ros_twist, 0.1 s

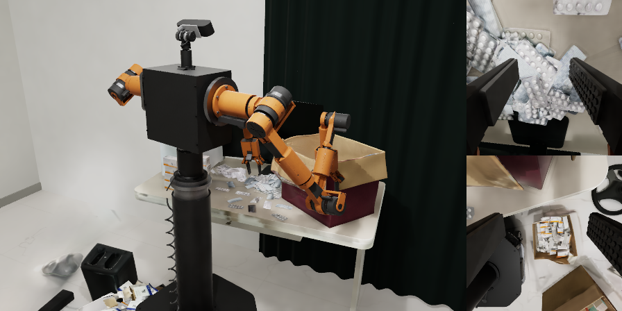R 374 -404 215, 25 1 -97, -1 -100 -1, 73. L 544 94 106, 23 -3 -97, -29 95 -10, 49. Camera -1033 -1088 918, 72 61 -34, 64 -76 0

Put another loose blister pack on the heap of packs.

right_twist: {linear: {x: 0.000, y: 0.000, z: 0.000}, angular: {x: 0.00, y: 0.00, z: 0.00}}
right_gripper: {position: 0.073}
left_twist: {linear: {x: -0.319, y: -0.250, z: -0.326}, angular: {x: 0.36, y: 0.07, z: -0.63}}
left_gripper: {position: 0.051}
